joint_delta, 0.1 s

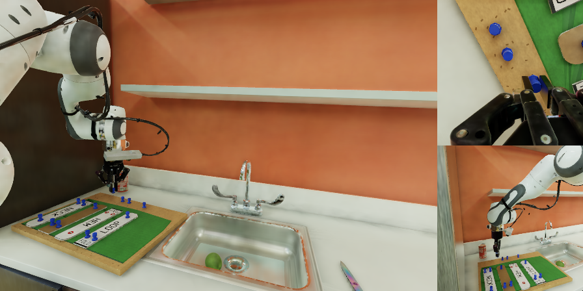R joints 16 40 10 -92 -6 132 -37, 624 297 186, -2 2 -100, -89 46 3, 12. Camera -78 -368 532, 95 28 -16, 29 -96 5

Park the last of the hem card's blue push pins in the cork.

R511525487516482519506488
